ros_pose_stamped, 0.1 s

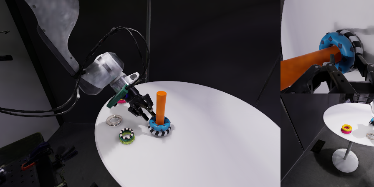R 589 -125 62, 23 -69 -69, -25 64 -73, 45. Camera 252 -417 428, 60 64 -48, 72 -69 -2
pose: {position: {x: 0.5885, y: -0.1248, z: 0.0625}, orientation: {x: -0.160, y: 0.904, z: -0.392, w: 0.056}}
gripper: {position: 0.0447}

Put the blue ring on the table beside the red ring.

pose: {position: {x: 0.5927, y: -0.1263, z: 0.0524}, orientation: {x: -0.158, y: 0.902, z: -0.395, w: 0.067}}
gripper: {position: 0.0441}
